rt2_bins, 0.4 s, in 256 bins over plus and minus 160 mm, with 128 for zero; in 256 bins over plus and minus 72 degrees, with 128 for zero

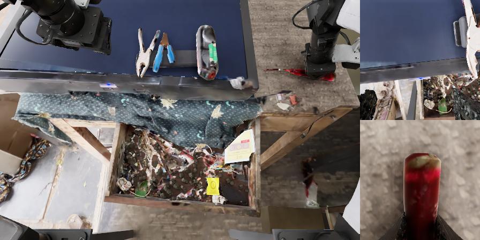R 469 -413 18, 1 -39 -92, -99 14 -7, 24. L 386 192 217, 29 -4 -96, -17 -98 -1, 70. Camera 49 5 557, 44 0 -90, 0 -100 0

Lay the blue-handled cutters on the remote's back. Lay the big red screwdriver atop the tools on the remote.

0 116 153 202 127 127 158 255 128 128 128 128 128 128 64
